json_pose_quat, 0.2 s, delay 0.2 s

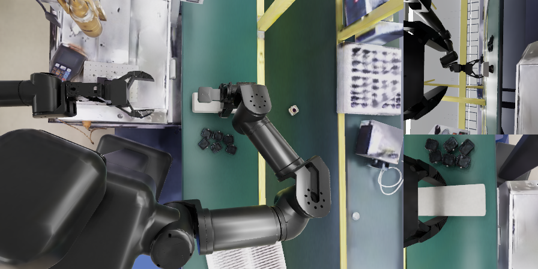R 403 -311 32, 0 0 -100, 94 34 0, 81. L 315 -76 175, 34 -94 1, 94 34 0, 94. Camera 193 -141 850, 7 -17 -98, 33 -93 18
{"right": {"position": [0.403, -0.311, 0.032], "rotation": [0.001, 0.575, 0.818, -0.002], "gripper": 0.081}, "left": {"position": [0.315, -0.076, 0.175], "rotation": [0.581, 0.406, 0.576, -0.407], "gripper": 0.094}}

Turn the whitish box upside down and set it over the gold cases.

{"right": {"position": [0.403, -0.312, 0.026], "rotation": [0.000, 0.575, 0.818, -0.002], "gripper": 0.060}, "left": {"rotation": [0.581, 0.405, 0.577, -0.407]}}
